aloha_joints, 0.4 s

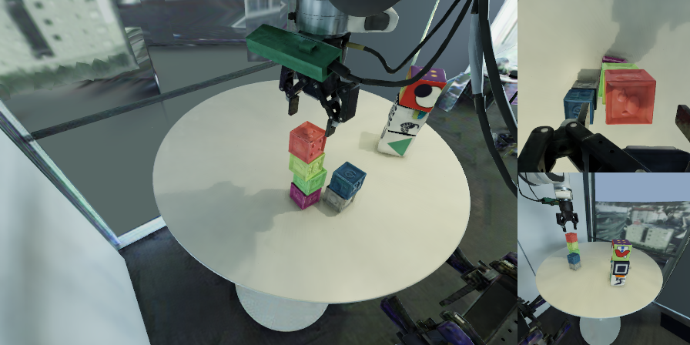R joints 9 11 6 -111 -1 123 100, 582 142 234, 0 0 -100, 99 15 0, 88. Camera 294 433 518, 59 -35 -72, -53 -85 -2
[0.155, 0.199, 0.099, -1.944, -0.017, 2.140, 1.742, 1.00]

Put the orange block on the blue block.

[0.154, 0.234, 0.103, -1.974, -0.024, 2.206, 1.723, 1.00]
